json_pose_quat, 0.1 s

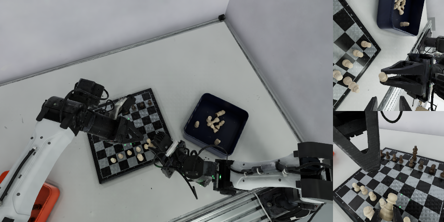R 283 -29 115, 76 58 -31, 57 -81 -13, 15. L 318 11 162, -36 -66 -66, -42 -52 74, 25. Camera 127 -12 771, 36 -14 -92, -36 -93 0
{"right": {"position": [0.283, -0.029, 0.115], "rotation": [0.226, -0.782, -0.206, -0.543], "gripper": 0.015}, "left": {"position": [0.318, 0.011, 0.162], "rotation": [0.403, 0.868, -0.279, -0.077], "gripper": 0.025}}

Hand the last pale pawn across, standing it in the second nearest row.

{"right": {"position": [0.285, -0.024, 0.127], "rotation": [0.235, -0.765, -0.200, -0.565], "gripper": 0.000}, "left": {"rotation": [0.403, 0.869, -0.278, -0.077], "gripper": 0.026}}
